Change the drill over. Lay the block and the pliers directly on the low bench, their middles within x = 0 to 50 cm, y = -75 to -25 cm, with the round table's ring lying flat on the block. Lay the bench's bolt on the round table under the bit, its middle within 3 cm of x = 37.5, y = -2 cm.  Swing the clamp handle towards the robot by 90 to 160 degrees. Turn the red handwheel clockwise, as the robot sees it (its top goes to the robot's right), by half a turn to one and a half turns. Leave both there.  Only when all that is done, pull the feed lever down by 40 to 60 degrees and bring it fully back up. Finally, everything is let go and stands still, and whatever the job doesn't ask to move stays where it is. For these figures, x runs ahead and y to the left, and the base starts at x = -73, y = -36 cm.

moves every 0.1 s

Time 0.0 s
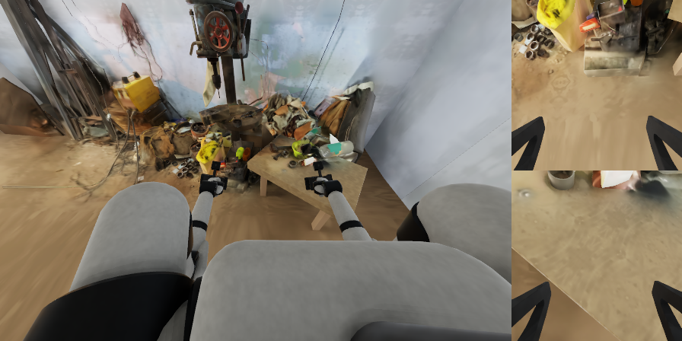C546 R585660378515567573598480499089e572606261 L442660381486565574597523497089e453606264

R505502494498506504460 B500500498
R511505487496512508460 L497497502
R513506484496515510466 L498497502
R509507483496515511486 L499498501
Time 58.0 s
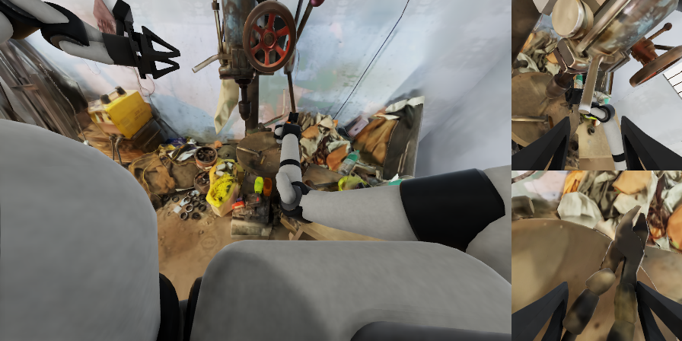C546 R546608414526560576595499468058e528577296 L448518373583521551550432447044e418511266

R522494482502488501490 L505493498505501509500
R532497477502488500490 L507489496507501512500
R535512472499489500490 L509486497508502512500
R531517471499488500490 L506488498508501513500
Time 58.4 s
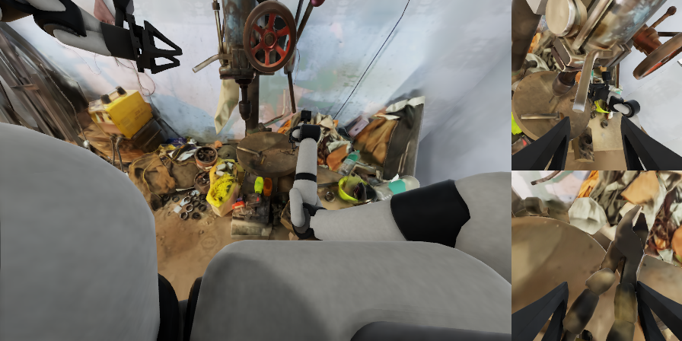C546 R556604406509557581599502487058e538590288 L450516371581529551558443442044e418509264

R528512472500487500490 L505489498508501513500
R517508483500492500490 L504492499506500508500
R515511483500493500490 L504491499506500508500
R515516478500490502490e532519476 L505492499507501510500
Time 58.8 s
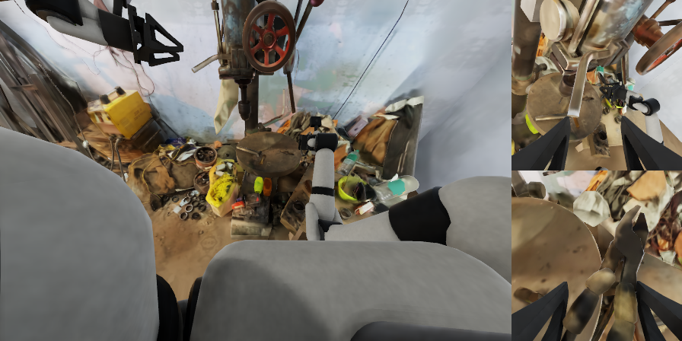C546 R563605399497556583600503501058e549598281 L451514371577535553563455437044e418507261

R525521471500490500490e539521469 L506490498508501512500
R521520478499494499490 L504491499506500508500
R516524479498494500490 L504491499506500509500
R512522478500492501490 L504492499507501511500
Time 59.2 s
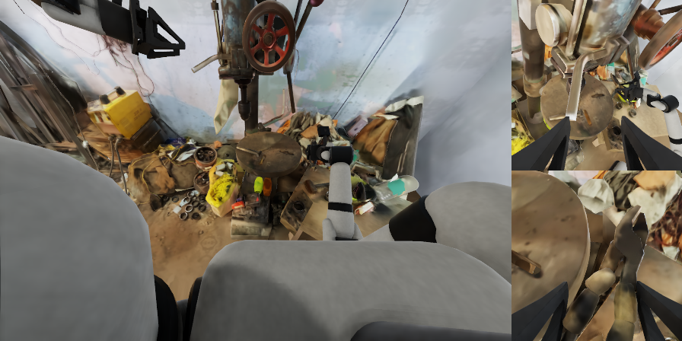C546 R569612390488556582599504511058e560604272 L453512370573541555567468434044e418505260

R517523475501492500490 L506489498508501512500
R517522480499496499490 L504491499506501508500
R511526480498496500490 L504491499506501509500
R509525479500495500490 L505492499507501511500
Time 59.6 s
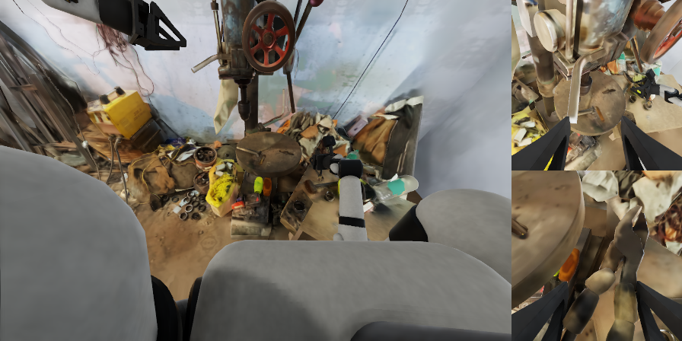C546 R575619383483556581598503519058e565607263 L454510369569546557570481431044e419504258

R513529476500494500490 L508490498508502512500
R513525481499497500490 L505491499506501508500
R509527481498497500490 L504493500506500508500
R508528481499496500490 L505492499507500510500
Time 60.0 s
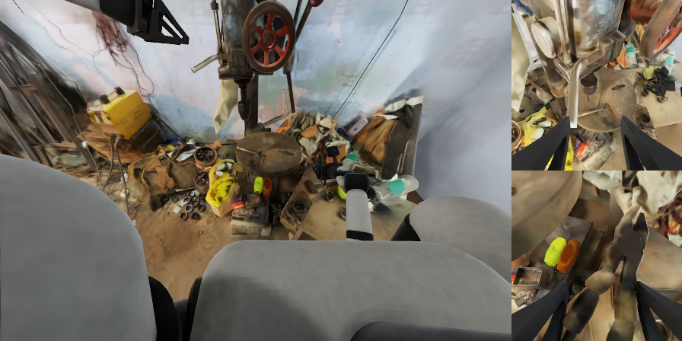C546 R579627376479556580597502524058e568609255 L456508369564550559570494429044e419503257

R510534476499496500490 L507490498508501512500
R510529480 L504492499506501509500
R506532480497498500490 L504493500506501509500
R507532480498497500490 L505494499507501510500
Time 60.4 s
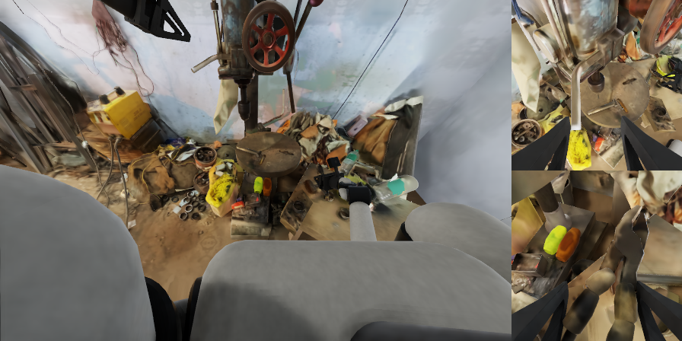C546 R582638370477557579596501528058e569610248 L458506368558553562569508428044e419502256

R511533478499497500490 L509492498509502511500
R509528481 L505493499507501508500
R506529480498497500490 L504494499506500508500
R507531479498496500490 L505494499507501511500
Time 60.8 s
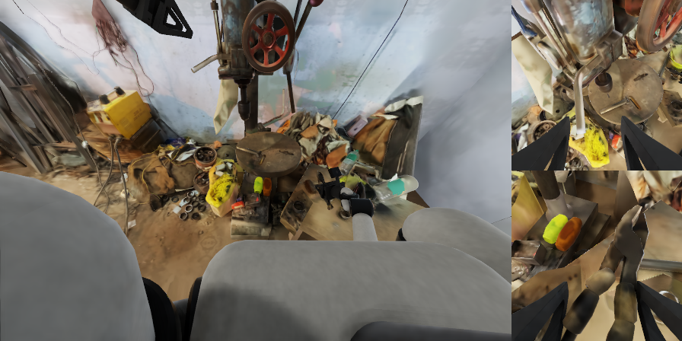C546 R584646364474558578595501531058e569611243 L459504368553554565567520429044e419501254

R511534477498497500490 L508492498508502512500
R508527481 L506494499506501508500
R506527480498498500490 L505495500506501508500
R508530479 L506496500507501510500
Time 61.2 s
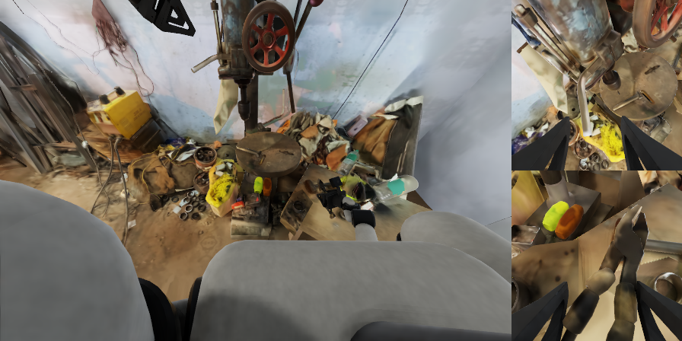C546 R587657358472559576594500534058e570611238 L462502367546555569562536430044e420500253

R512535476499497500490 L509494498508501512500
R508527480e508498490 L506495498506501508500
R507528480498498500490 L506495499506501508500
R508530481 L506496500507501511500
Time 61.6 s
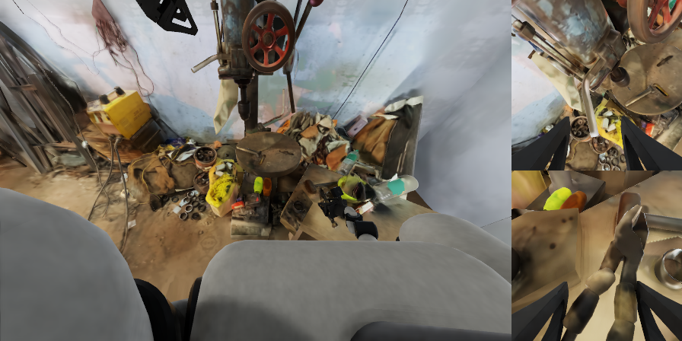C546 R589668351469559574592500539058e572610235 L463501367540556573556549433044e420499252

R509534480499498500490 L510495498508502513500
R508523484 L507495499506502508500
R507524490 L509496499507502509500
R505528497 L510496499510501514500
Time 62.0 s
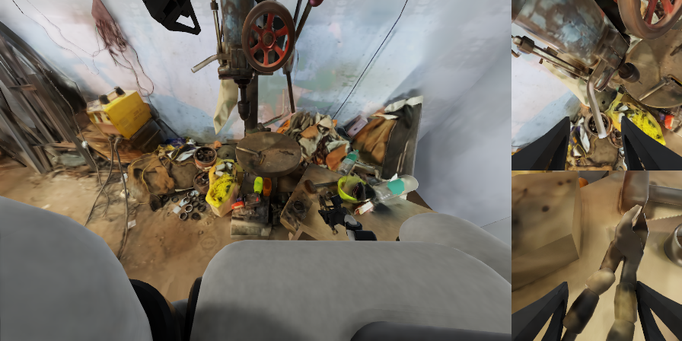C546 R592678347468560573592500540058e573610236 L466500367533554577547562437044e420499252

R504525496 L511496498508502511500
R501519497 L511496498508502511500
R501515501 L511497499511502515500
R501511501500500500523 L517499497512503518490
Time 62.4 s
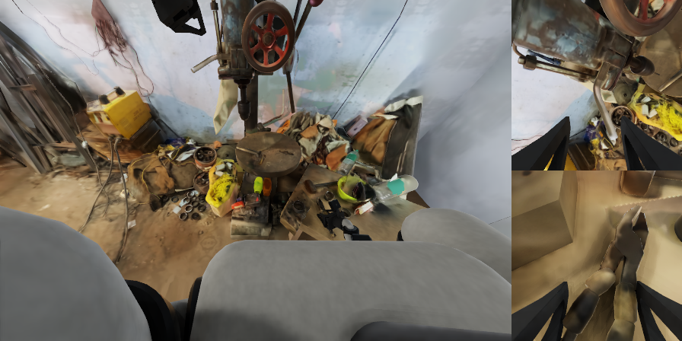C546 R592685346468560573592500540058e574610241 L468500366525551582535574443044e420499251

R501505499500500500523 L517498498512503517490
R502500499500500499521 L516499499512502517494
R502502497499501500504 L517501498512503517500
R504492487 L520504498512503517500
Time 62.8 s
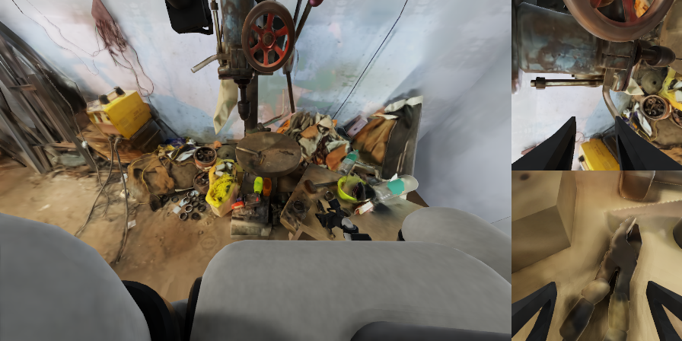C546 R592684347468560574591499540079e574609241 L474501366516541590511590457034e420499252

R507481479 L520504499512502517500
R506486482 L514503499507502510500
R508490478 L515503499508503510500e506496501
R505483476 L517506499511503514500e507495502
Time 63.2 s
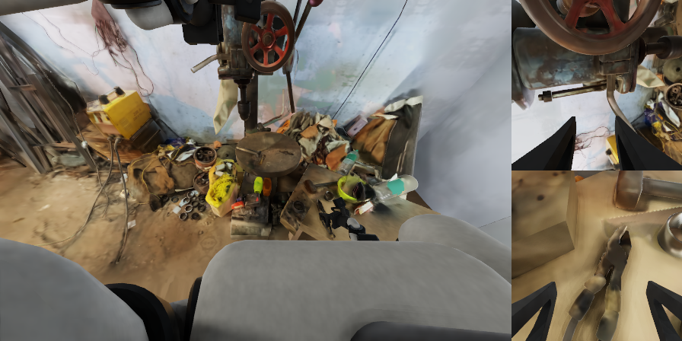C546 R594675343469559574592499540079e574609233 L479504366510533594494594468034e421499253

R505486482 L515502498508502510500
R503499488 L518500498509503510500
R499507492 L520504499512503514500
R499507492 L526518500512504516500
